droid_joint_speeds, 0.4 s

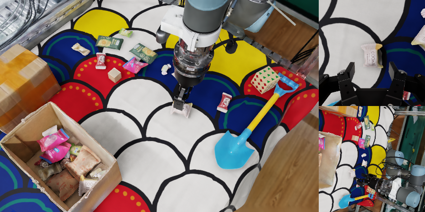R joints 6 -97 114 -107 -90 81, 405 154 77, 0 0 -100, -96 -29 0, 65. Camera 784 327 744, -41 -28 -87, -62 79 4

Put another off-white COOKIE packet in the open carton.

[0.00, 0.10, 0.18, -0.27, 0.00, 0.00, 0.26]
